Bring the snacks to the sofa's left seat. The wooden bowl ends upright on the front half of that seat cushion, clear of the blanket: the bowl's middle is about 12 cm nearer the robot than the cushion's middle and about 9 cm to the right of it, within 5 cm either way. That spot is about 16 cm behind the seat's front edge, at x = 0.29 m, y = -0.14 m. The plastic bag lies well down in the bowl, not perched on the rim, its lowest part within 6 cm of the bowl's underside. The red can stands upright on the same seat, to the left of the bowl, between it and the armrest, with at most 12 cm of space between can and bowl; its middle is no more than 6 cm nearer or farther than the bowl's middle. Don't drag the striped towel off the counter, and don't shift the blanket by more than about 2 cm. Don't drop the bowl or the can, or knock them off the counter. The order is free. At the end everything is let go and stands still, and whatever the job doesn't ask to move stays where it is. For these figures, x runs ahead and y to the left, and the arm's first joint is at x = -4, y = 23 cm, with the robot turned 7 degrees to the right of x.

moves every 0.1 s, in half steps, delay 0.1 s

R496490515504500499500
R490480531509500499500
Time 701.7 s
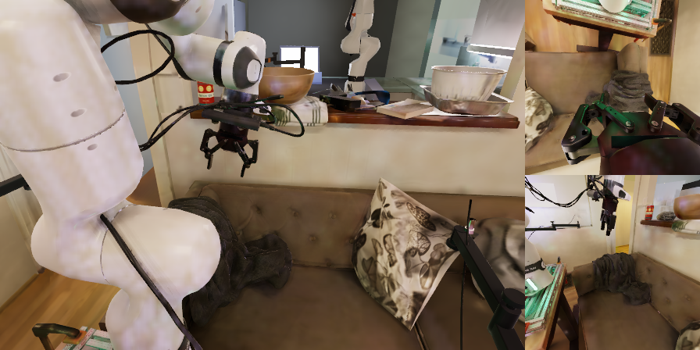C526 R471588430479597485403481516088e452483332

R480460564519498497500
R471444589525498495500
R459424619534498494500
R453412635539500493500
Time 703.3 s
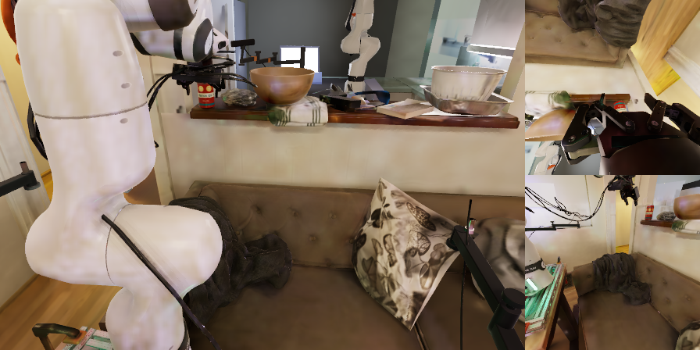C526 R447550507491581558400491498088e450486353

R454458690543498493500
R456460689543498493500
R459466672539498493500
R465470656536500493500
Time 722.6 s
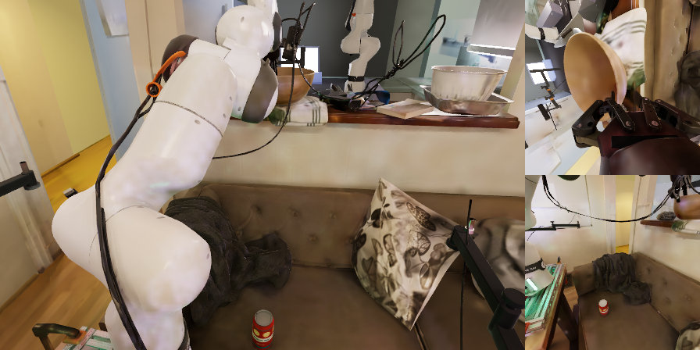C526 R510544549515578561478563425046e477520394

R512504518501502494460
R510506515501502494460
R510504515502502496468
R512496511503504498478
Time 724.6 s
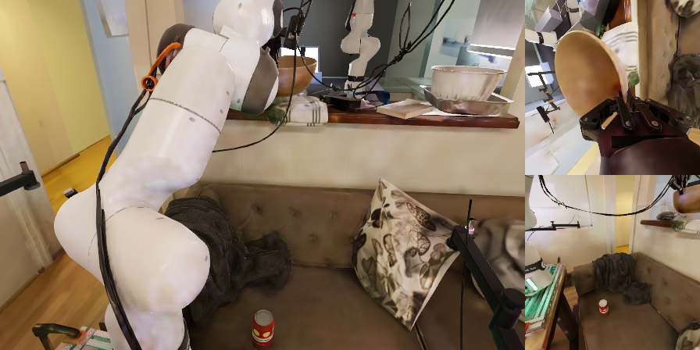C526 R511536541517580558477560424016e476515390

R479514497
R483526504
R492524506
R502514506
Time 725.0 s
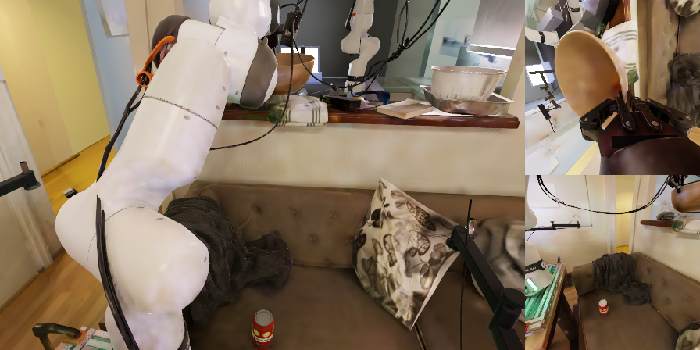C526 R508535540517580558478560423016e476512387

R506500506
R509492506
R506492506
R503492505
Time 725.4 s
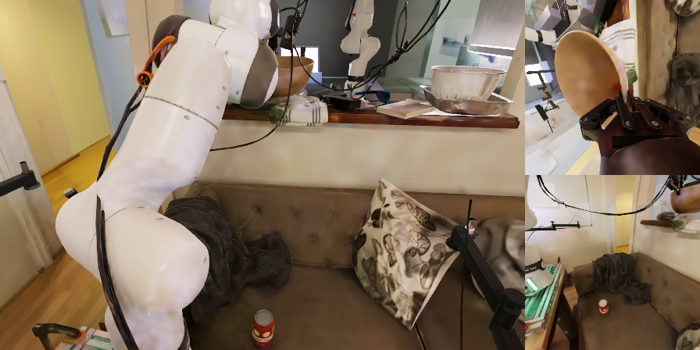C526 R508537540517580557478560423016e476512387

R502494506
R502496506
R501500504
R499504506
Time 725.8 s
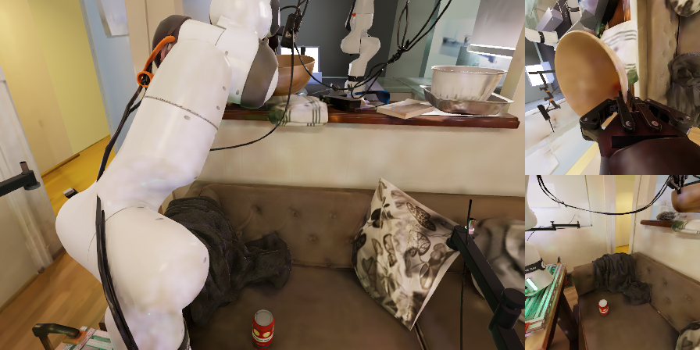C526 R509536540517580558478560423016e476512387

R498506504
R498506504
R499504503
hold
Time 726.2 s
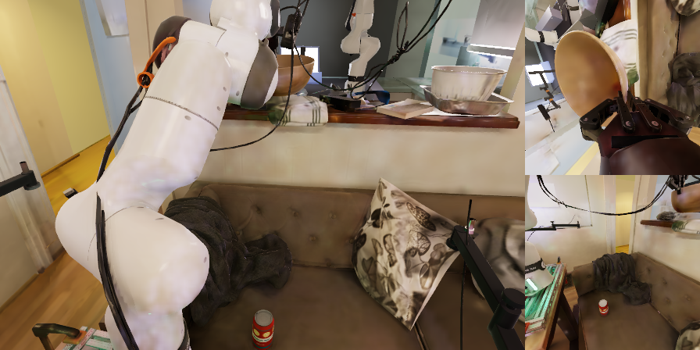C526 R508536540516580558478560423016e476512388

R499498481498506501490
R499496462498516501490
R493496425497532502490
R488494390495546503490
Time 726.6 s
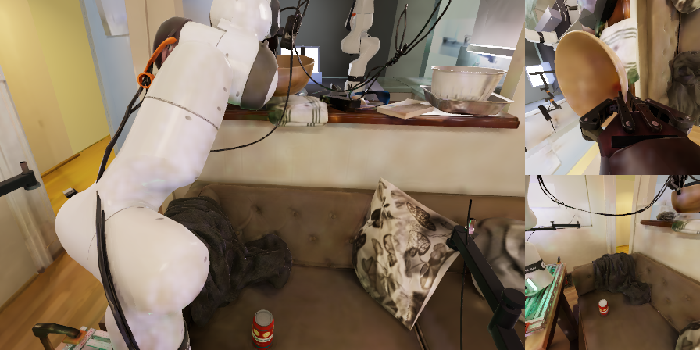C526 R508536540517580558475560424016e476511387

R488494349492562503490
R490496316491572501490
R495508299490580499490
R501524287488584501490
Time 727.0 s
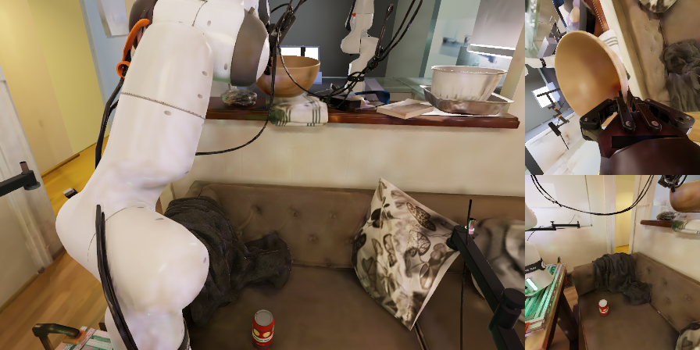C526 R504534528526582552453557433016e470501378

R507542288486586500490
R513554294486586500490
R519574299489584498490
R521588302491582497490
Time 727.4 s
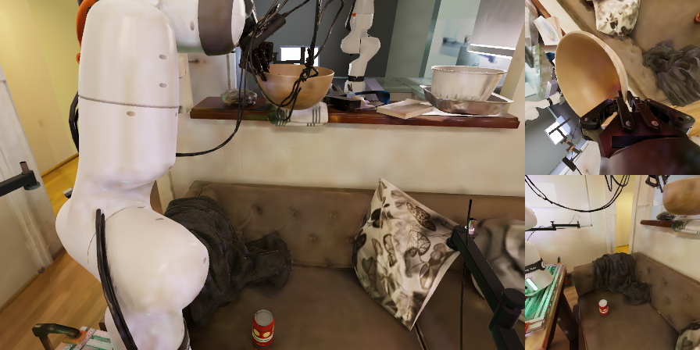C526 R502537506538586534427551454016e462491364

R527616308493578493490
R533634309493576493490
R542654322493570490490
R545664334493566490490
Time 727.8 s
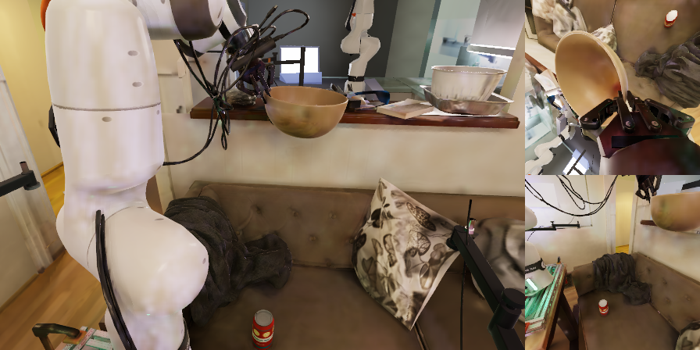C526 R503553486545588516414547483016e457487357

R549670351495562489490
R549672366497560488490
R550672374498558489490
R548674381496556491490
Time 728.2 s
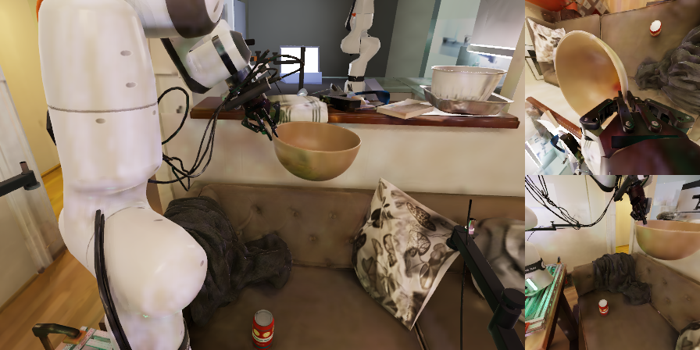C526 R507578469548588500413548509016e458487356

R548676386496556493490
R547676387496556493490
R547676387496552493490e540528548
R544674386494548492490e539532551
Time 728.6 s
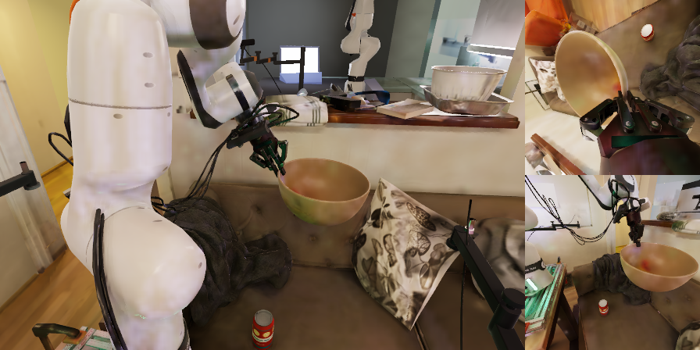C526 R513605457546588486418548533016e464490362

R543672384493538493490
R537668383492530491490
R536666382493526493490
R535666380493522493490
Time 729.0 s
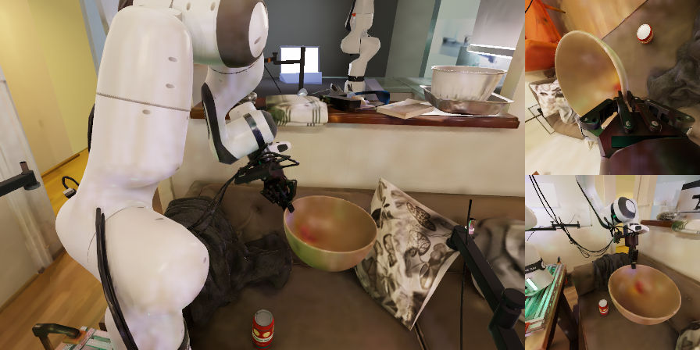C526 R519631446543588478426548548016e472497371

R534666378493522493490
R531666378492522496490
R527668386492520496490
R525672397492518496490e544596569
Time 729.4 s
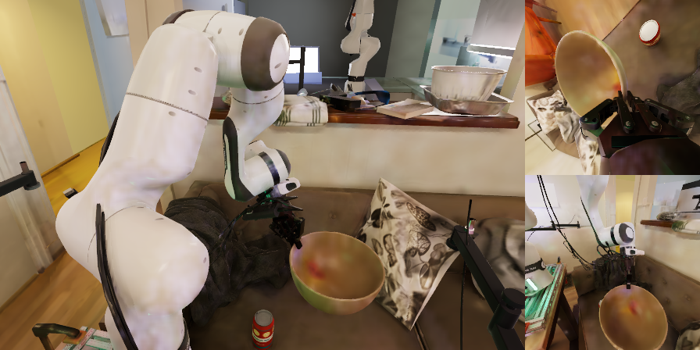C526 R525657434541588474432548555016e481508380

R517668421492514496490e535606573
R510662443491508494490
R502636460491504494490
R499612469493502493490
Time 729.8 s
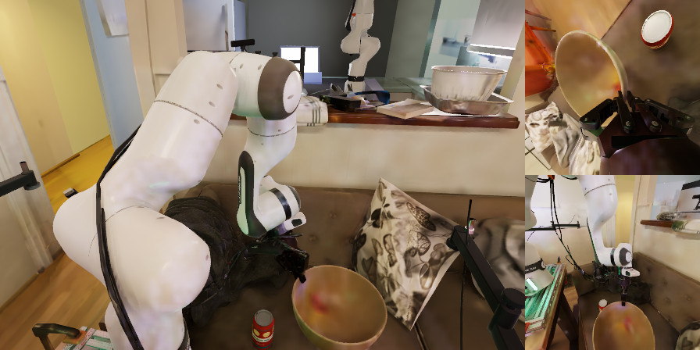C526 R528683426538588471435548559016e488523390

R500576471493502493490
R503548469493502493490
R505530465493504493490
R505522461493504493490
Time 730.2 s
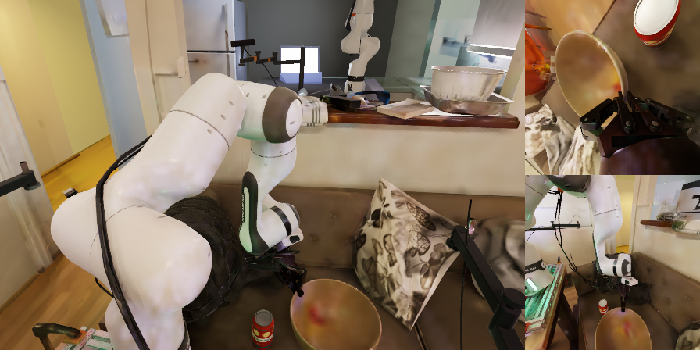C526 R527697427538588471435548559016e489535396

R503510457494504494490
R498504453492502496490
R495500453492502496490
R494498451492502496490
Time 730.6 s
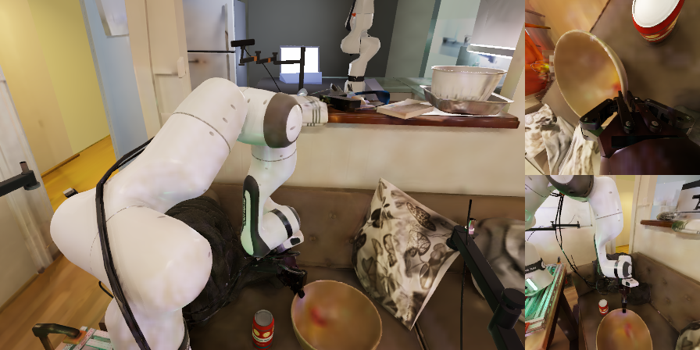C526 R528699428539587471435548559016e489538397

R494498451492502496490
R494498451492504496490
R493498454492504498490
R492496460492504498490
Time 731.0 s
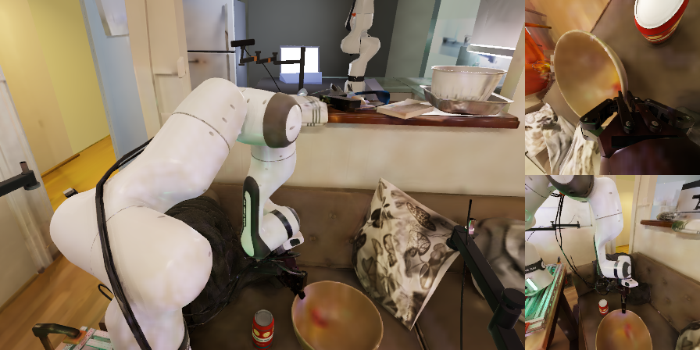C526 R529699426540587471436549559016e489538397

R492494470494502499490
R492494481
R496490493
R497490499
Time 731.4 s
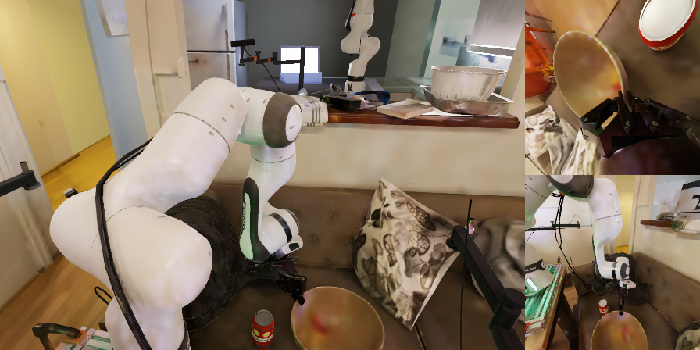C526 R528700422540586468437551558016e489538397

R499488503
R502488506
R503490508
R503490508
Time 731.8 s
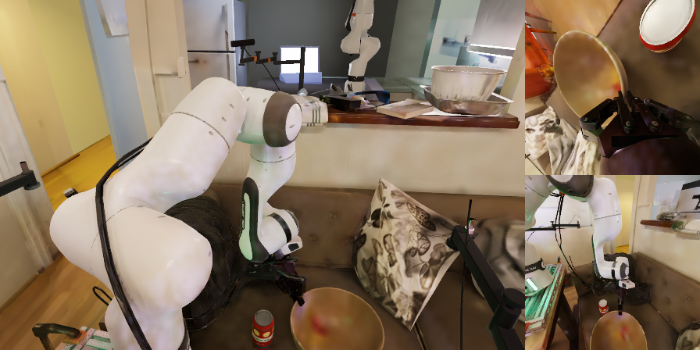C526 R527700421540586468437551558016e489537397

R502494506
R499496503
hold
hold
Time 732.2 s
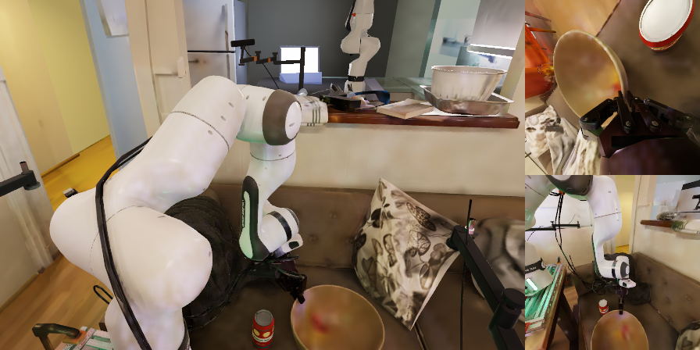C526 R528698422540586469437551558016e489536397

hold
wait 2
R501500502498500501533
R501500502498500501533
R501498502500500500533
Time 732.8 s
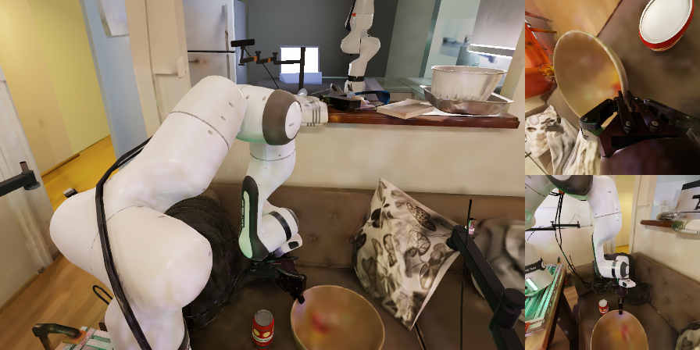C526 R528698422541585468437552558020e489536397

R495504503502500503524
R484492506502500506515
R476478507502500506506
R465444516502498506500
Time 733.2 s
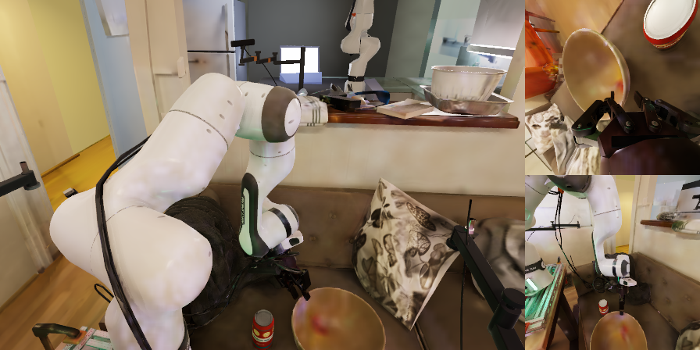C526 R529695422543584468438553558049e488534396

R458412523502498506500
R455380545501484504500
R456356561501470502500
R458344574502456499505
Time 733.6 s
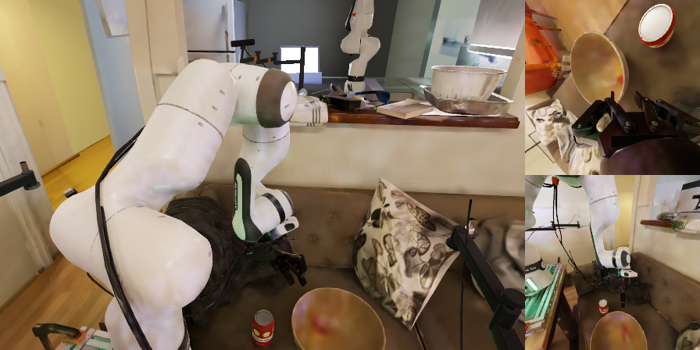C526 R526682428545584470436554555049e484524392

R460342580502448496505
R464344582502444496507
R468346584501442494500
R472348587501440494506
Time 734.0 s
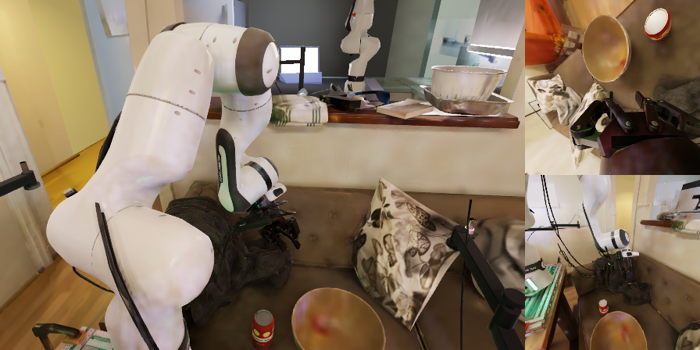C526 R521657442554582483427556539055e475508384

R473350588501440494500
R470352592503438493506
R469356598503438493500
R463362607504436495505
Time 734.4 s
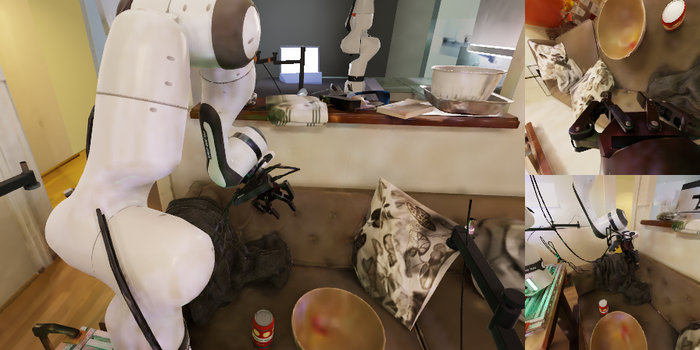C526 R518632455561579500422560517061e467497373

R459368614502436496500
R453374623503434498505
R452378633503434498500
R449384646505432497505
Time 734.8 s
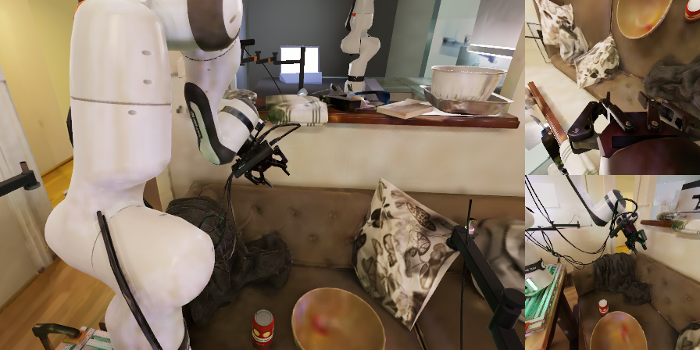C526 R512609470563575518424565494067e462491364

R446390652505432497500
R441398660502432496506
R439404664502432496500
R435410672503432498506
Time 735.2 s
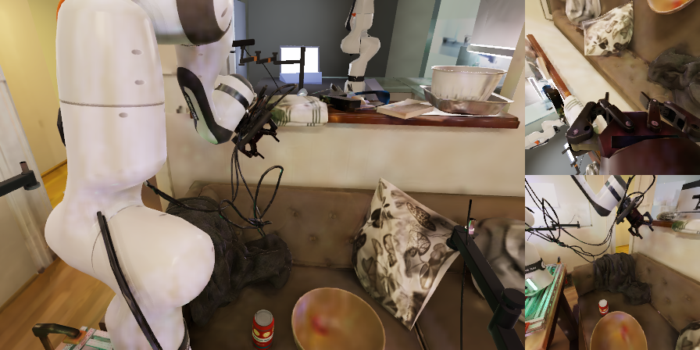C526 R504589488558571539434569471073e459489361

R435418679503430498500
R433430687503430498505
R434438696504430499500
R435444701506432498505e547566609
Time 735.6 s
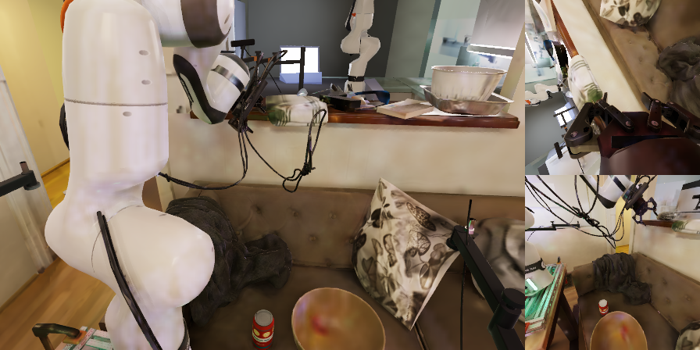C526 R493572508547569555451572452078e460490364

R438446706506432498500e552580617
R441446706508432497505
R439444707511434498500
R449448693512440499500
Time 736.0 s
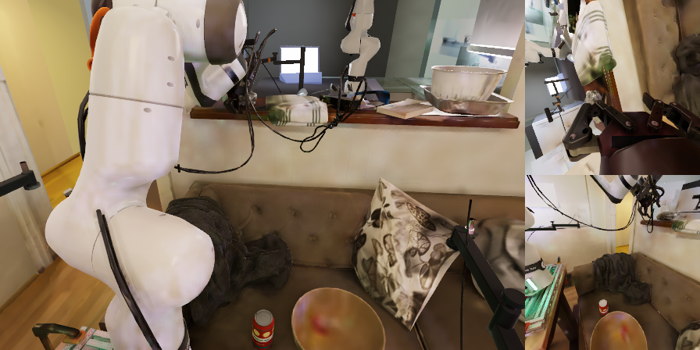C526 R481561531530568567472573438084e463497374

R467454677510448501500
R491470644509462503500
R506480619509472506500
R523496588509484506500
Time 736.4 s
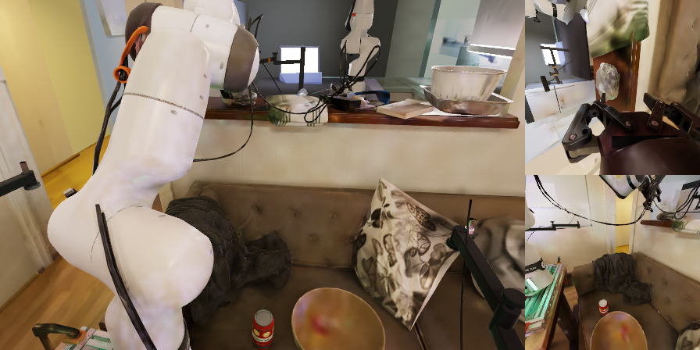C526 R470552550514567573492574433085e468507386

R534506564507492507500
R537512548507496507500
R535512537507498507500
R533512531506500508500
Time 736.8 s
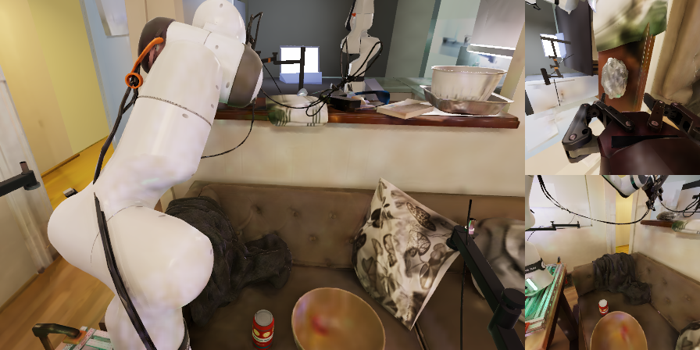C526 R469550555510566574496575434085e469513391

R532512529506502508500
R530512526506502508500
R523512520506500506500
R514508514
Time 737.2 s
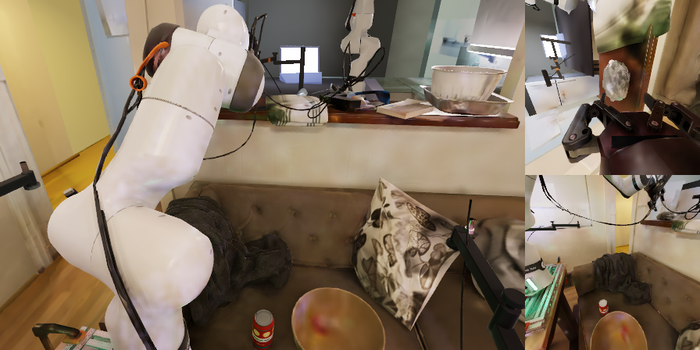C526 R472551558509566575494575434085e470515393

R503502508
R497496502
R493494497
R495494496
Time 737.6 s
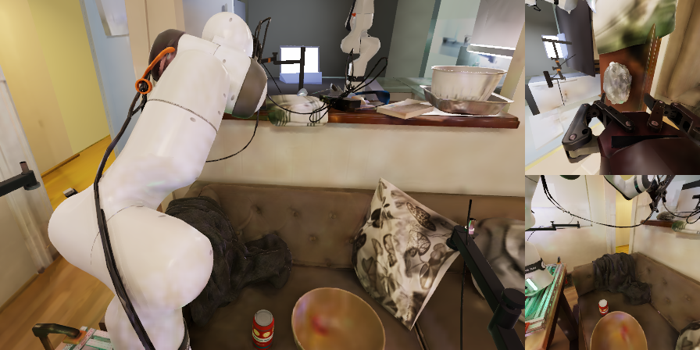C526 R473553560507564576493577436085e472518394

R498496494
R501498494
R503500493
R503500493
R503500493
R503500493
R503500493
R503500493
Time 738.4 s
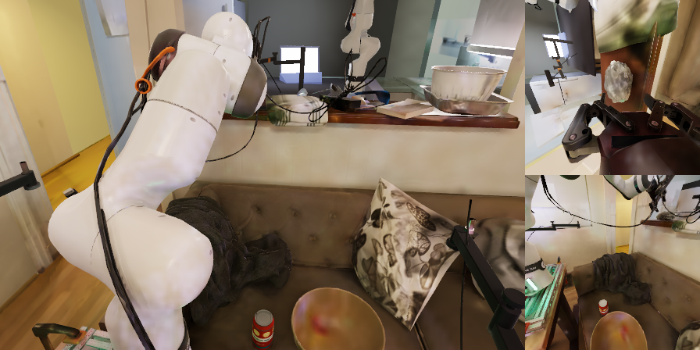C526 R473552560507564577493577437085e472518394

R501502494
R501504494
R501504494
R501502497
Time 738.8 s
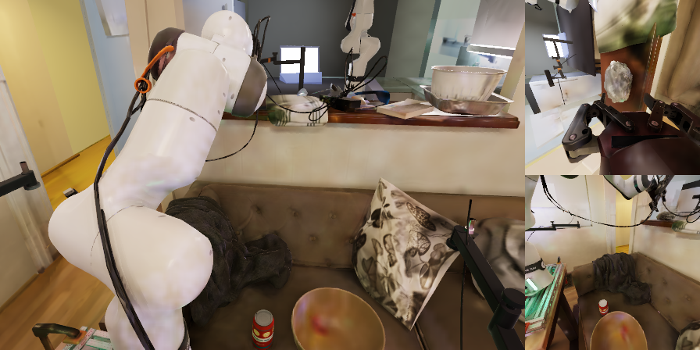C526 R473552559507564577494577436085e472517394

hold
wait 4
R500512517503502501500
R501522533507502500500
R500538558514500500500
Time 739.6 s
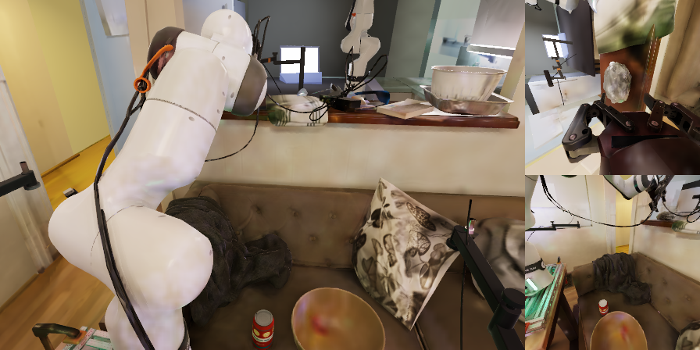C526 R473552559508564576494577436085e471517394

R498552583522500500500
R498556590522500500500
R499554588520500501500
R499546578516502502500
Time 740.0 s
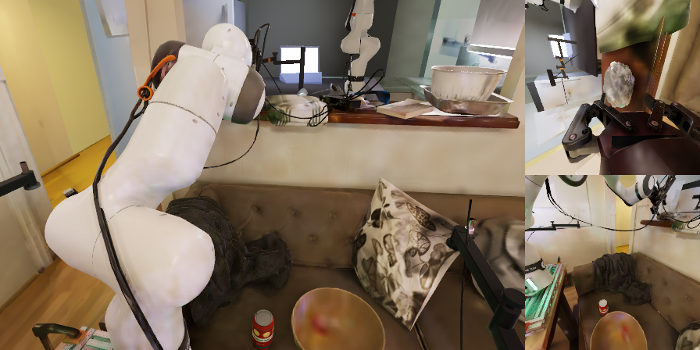C526 R473558565508559580495581441085e471523398

R504534570510502501500
R506528563509502499500
R510528558506502498500
R512534547
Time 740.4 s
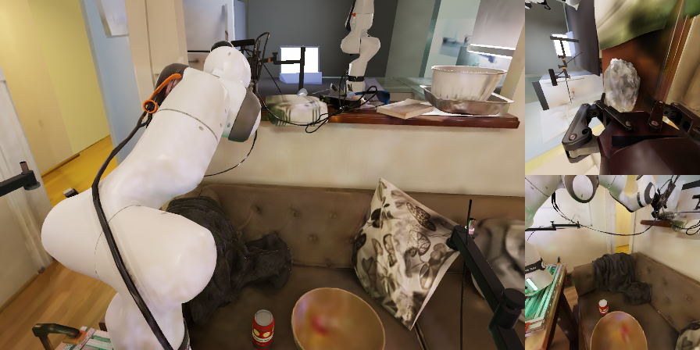C526 R473563572507556583494583445085e469534404

R511538538
R512536528
R512532521
R511530509500502500460
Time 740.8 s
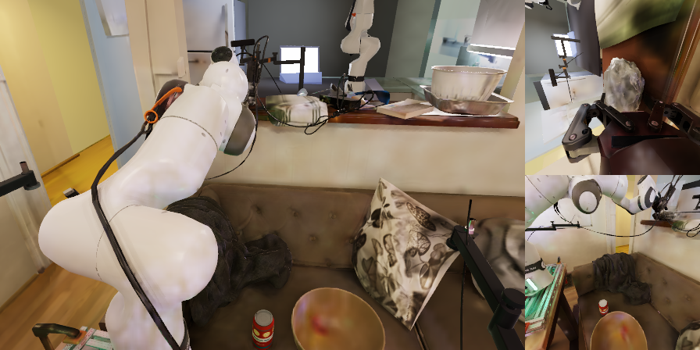C526 R473566576508554584495584446085e466542408

R510534501497502499460
R508536494497502499460
R508536490497502499460
R508532490498502501460
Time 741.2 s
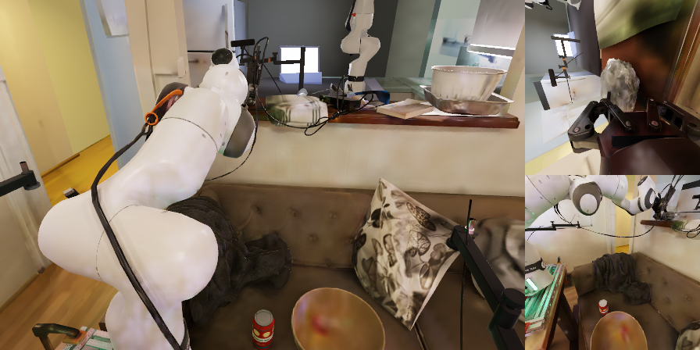C526 R473567577507554584495584446059e466543408

R509530489497502499460
R510528491497502499460
R510530491494504499461
R507518478496504501461
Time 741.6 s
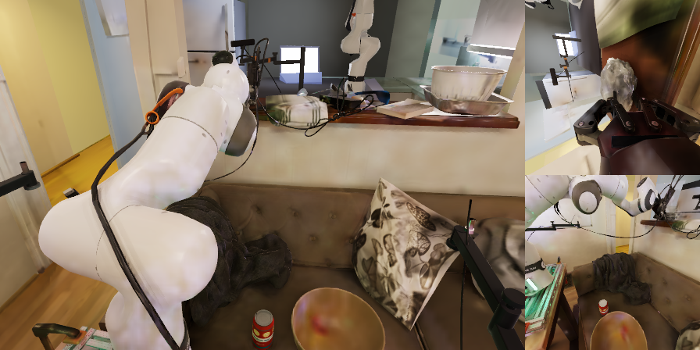C526 R473567576507553585495585448040e467541407

R505504465494504499461
R504496430494502499490
R499488402494502499490
R495492378
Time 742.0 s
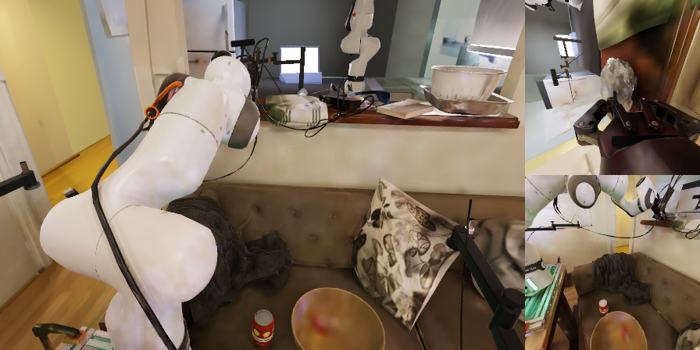C526 R473567573508552585495585448040e469535405

R491498361493502500490
R487512369491500501490
R481522385491500501490
R478516421493498500490
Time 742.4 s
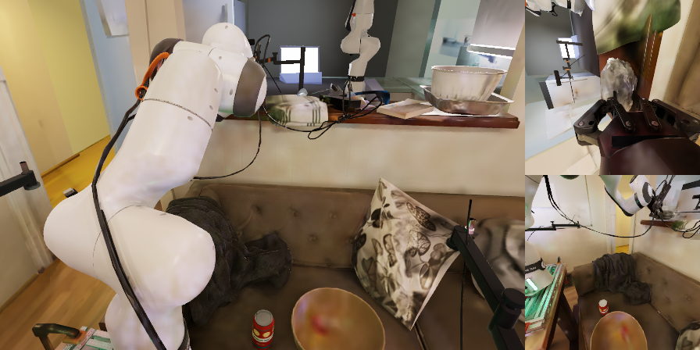C526 R474565559509553585494585448039e471518395

R479506454
R475496478
R476494492
R478494500
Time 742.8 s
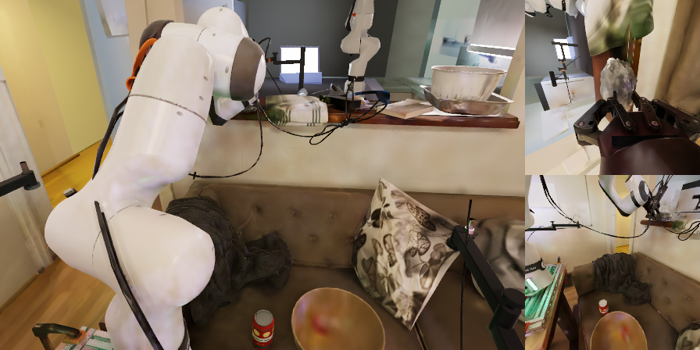C526 R474567551509555583494583445039e470511389

R479494505
R480494506
R483494507
R486494507
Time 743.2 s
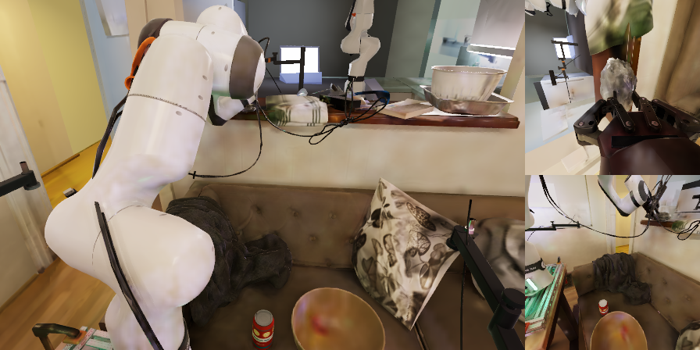C526 R473567550509555583495583445039e470510389

R492496506
R499496506
R503498505
R503498505
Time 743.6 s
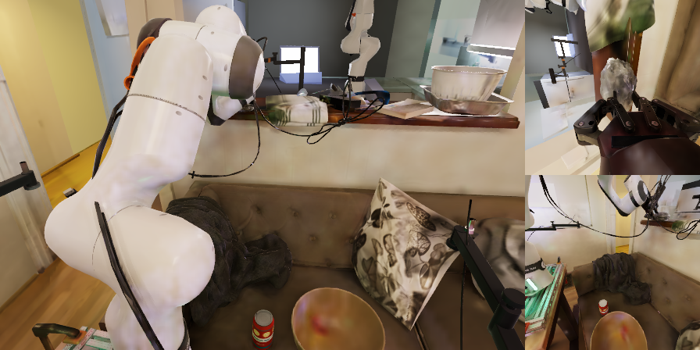C526 R471566550508555583495583445039e470510389

R503498505
R503498505
R503498505
R503498505
R502500503500502500463
R502504503500502500471
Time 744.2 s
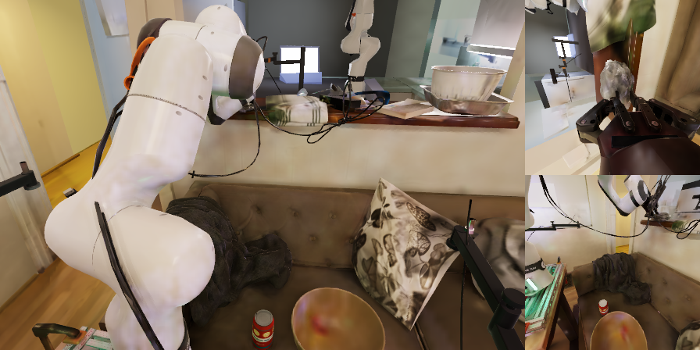C526 R471566551508555583495584446026e470510389

R501506502500500500478
R501506502500500500484
R501504502500500500493
R499504503
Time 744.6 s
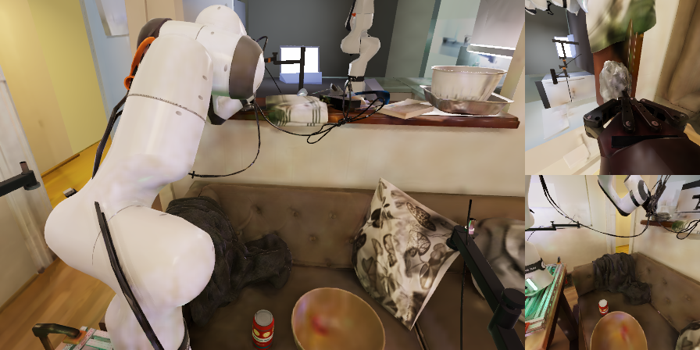C526 R471566551508555583494584446000e470510389

hold
hold
hold
hold
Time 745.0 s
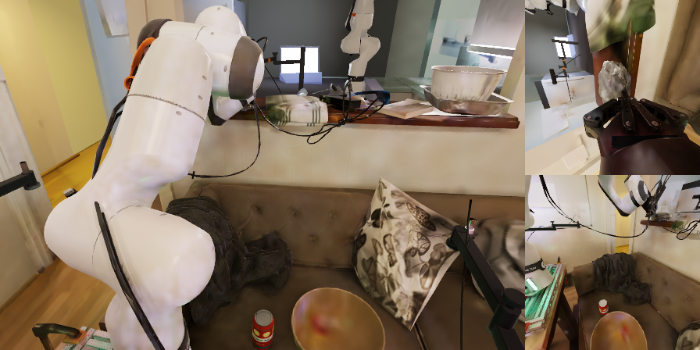C526 R471566551508555583495584446000e470511389

hold
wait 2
R500502500500500500540
R500502500500500500540
R500504500500500500540
